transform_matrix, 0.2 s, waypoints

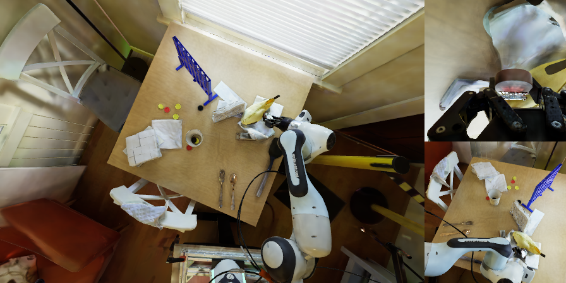R 824 -172 40, 39 45 -80, -32 89 34, 52. Camera 618 122 962, 6 1 -100, 7 -100 0
matrix: -0.864 -0.320 0.389 0.824 -0.126 0.885 0.448 -0.172 -0.488 0.338 -0.805 0.040; gripper: 0.052

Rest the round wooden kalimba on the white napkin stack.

matrix: -0.866 -0.324 0.381 0.801 -0.129 0.881 0.455 -0.176 -0.483 0.345 -0.805 0.086; gripper: 0.013
